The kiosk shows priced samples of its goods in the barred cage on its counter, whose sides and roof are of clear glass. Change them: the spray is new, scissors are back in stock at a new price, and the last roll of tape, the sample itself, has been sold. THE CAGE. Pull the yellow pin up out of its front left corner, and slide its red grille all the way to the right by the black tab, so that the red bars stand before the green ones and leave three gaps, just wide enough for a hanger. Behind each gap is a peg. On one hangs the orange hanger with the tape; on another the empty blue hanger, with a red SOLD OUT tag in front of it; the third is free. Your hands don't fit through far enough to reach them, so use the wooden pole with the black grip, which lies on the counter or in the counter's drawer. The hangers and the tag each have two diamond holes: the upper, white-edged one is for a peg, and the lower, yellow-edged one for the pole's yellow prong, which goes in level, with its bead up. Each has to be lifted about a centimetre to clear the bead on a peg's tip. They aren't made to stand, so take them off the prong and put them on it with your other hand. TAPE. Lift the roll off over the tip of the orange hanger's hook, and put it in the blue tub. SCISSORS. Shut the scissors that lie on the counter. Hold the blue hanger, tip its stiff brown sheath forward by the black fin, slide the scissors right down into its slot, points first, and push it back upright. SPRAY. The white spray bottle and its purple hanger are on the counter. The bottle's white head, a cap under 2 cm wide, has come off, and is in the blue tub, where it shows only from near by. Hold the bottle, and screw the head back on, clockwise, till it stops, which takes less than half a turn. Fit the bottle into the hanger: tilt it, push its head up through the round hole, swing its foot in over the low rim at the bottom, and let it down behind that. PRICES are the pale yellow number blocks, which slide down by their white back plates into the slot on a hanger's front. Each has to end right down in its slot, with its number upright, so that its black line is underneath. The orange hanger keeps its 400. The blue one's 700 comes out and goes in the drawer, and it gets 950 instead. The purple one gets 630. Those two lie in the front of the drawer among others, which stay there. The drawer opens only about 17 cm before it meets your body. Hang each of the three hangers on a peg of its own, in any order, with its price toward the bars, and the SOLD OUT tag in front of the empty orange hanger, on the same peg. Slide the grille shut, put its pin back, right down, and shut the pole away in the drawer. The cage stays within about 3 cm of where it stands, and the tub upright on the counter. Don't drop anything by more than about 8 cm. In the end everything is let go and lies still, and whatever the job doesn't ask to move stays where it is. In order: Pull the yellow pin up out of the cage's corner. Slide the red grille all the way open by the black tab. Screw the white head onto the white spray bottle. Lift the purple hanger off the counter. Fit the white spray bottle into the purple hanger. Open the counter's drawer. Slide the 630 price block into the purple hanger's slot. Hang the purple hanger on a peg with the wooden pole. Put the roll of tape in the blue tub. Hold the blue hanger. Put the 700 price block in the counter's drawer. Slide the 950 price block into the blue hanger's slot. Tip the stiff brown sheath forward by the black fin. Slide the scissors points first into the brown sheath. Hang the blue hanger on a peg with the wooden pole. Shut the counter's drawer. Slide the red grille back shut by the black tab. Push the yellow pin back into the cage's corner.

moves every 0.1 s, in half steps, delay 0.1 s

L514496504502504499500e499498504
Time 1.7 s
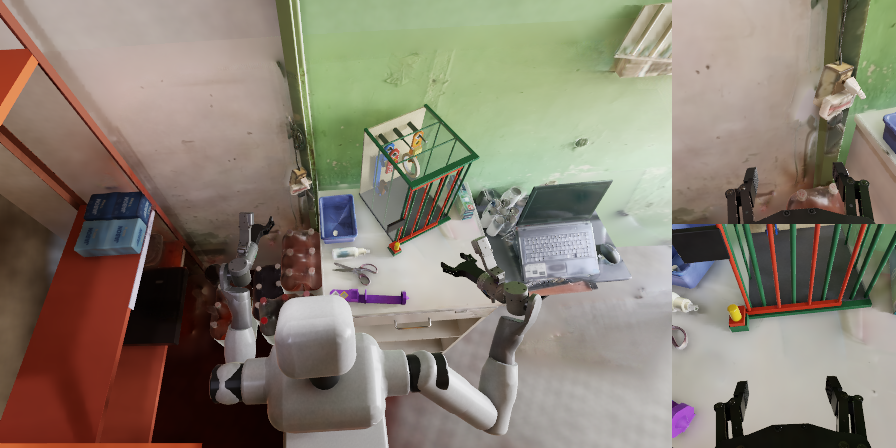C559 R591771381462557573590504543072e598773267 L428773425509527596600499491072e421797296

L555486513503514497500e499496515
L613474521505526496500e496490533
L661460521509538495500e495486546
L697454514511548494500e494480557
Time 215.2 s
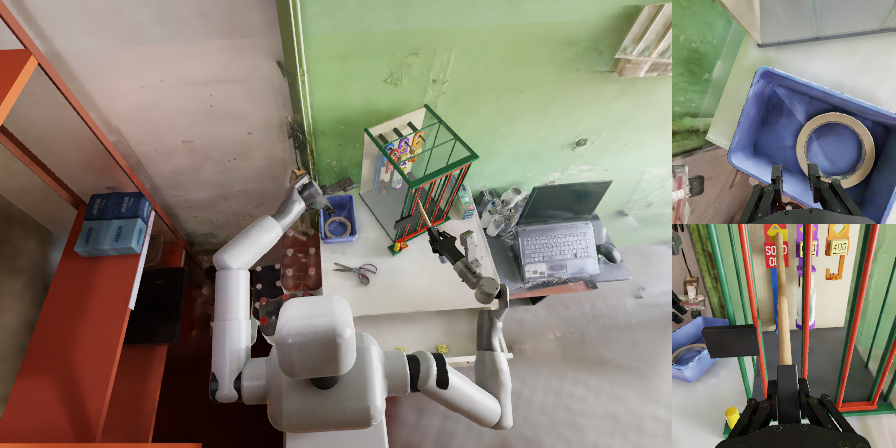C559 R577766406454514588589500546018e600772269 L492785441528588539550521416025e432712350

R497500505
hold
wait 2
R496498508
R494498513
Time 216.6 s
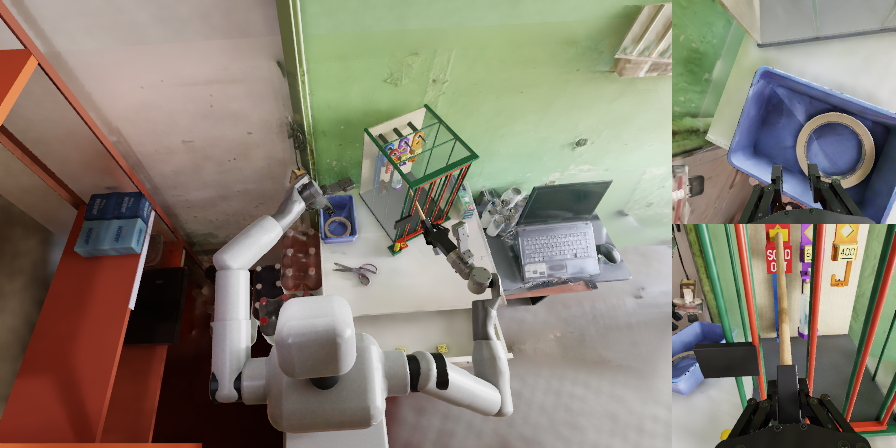C559 R573766413454514588589500546018e602772277 L492785441528588539550521416025e432712350

R494500513
R493500511
R496500506
R499494503
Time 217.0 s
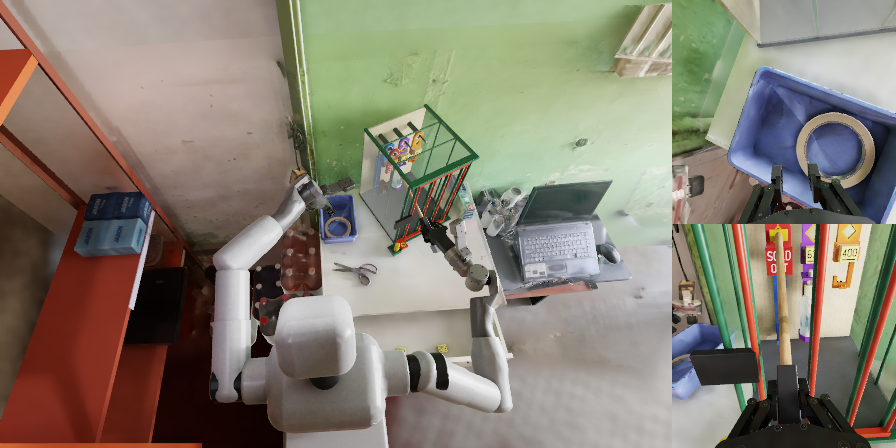C559 R571766415454514588589500546018e602772279 L492785441528588539550521416025e432712350

R501486502
R500480500
R500478500
R498480501
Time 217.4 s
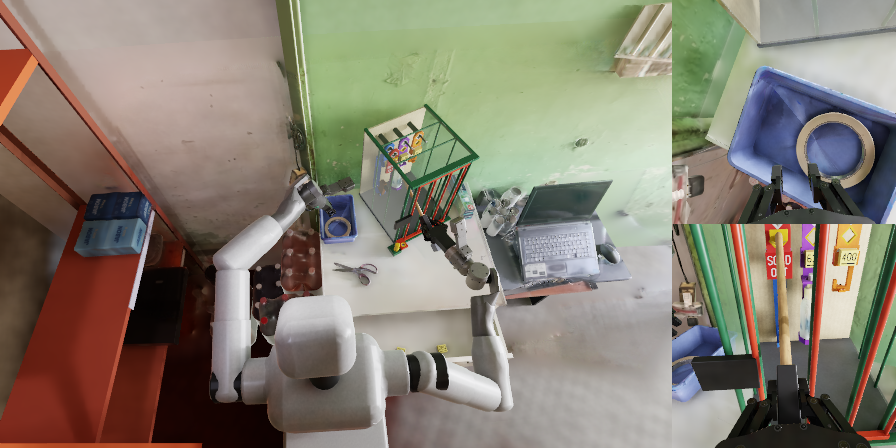C559 R572763416454514588589500546018e603772279 L492785441528588539550521416025e432712350

R498480501
R500486500
R500494500
hold
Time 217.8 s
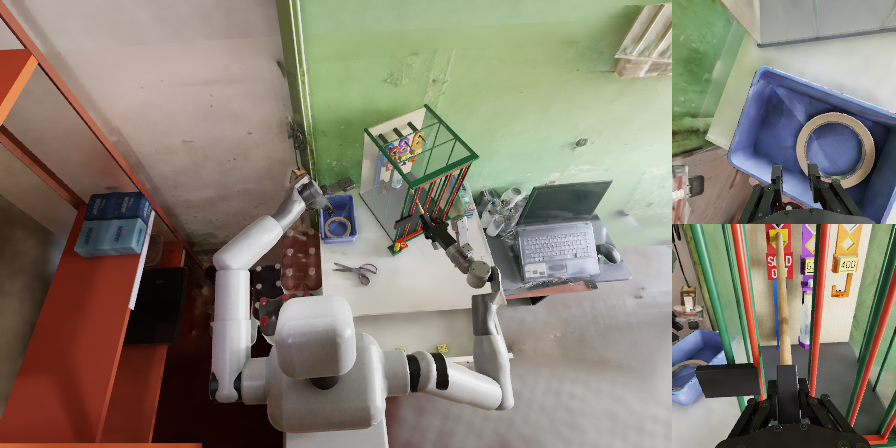C559 R571761416454514588589500546018e603771280 L492785441528588539550521416025e432712350

hold
R503500495
R506500487
R510502480
R511502477
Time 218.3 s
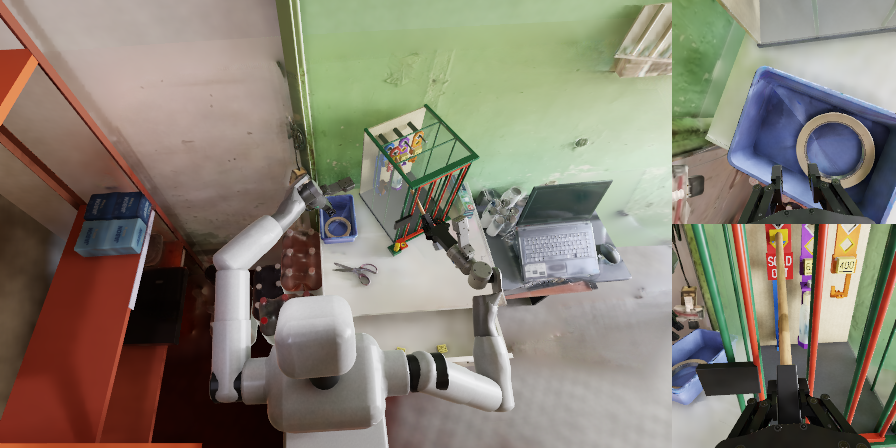C559 R572760414454514588589499546018e603771278 L492785441528588539550521416025e432712350

R511502477
R511502477
R513502477
R514502474
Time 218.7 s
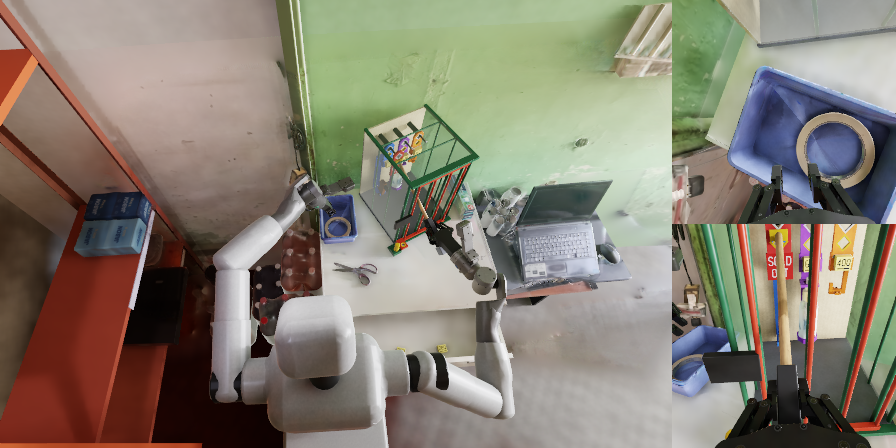C559 R575760410454514588589500546018e602771274 L492785441528588539550521416025e432712350

R509502482
R509502482
R511502475
R516504471
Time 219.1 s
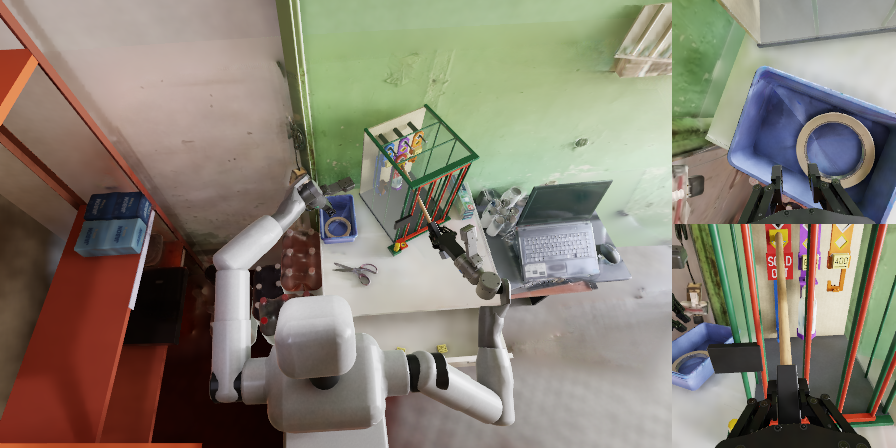C559 R577760406454514588589500547018e601771270 L492785441528588539550521416025e432712350

R516504471
R513502477
R513502477
R514502474
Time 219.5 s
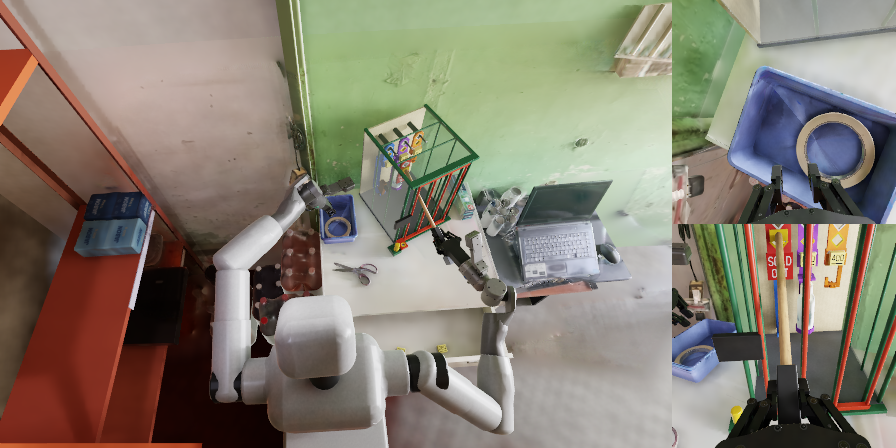C559 R579760401454514588589500546018e600771266 L492785441528588539550521416025e432712350

R516502471
R514502472
R514502474
R514504474
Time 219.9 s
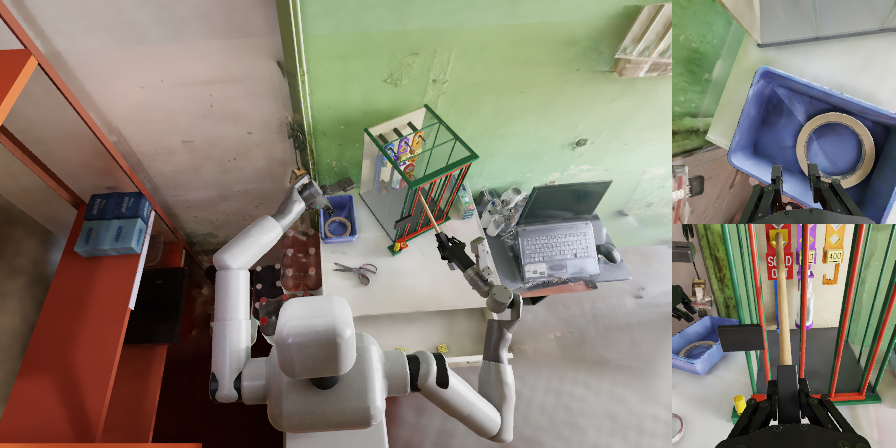C559 R583760395454514588589500547018e598771261 L492785441528588539550521416025e432712350

R516504471
R512502479
R513502481
R511502477
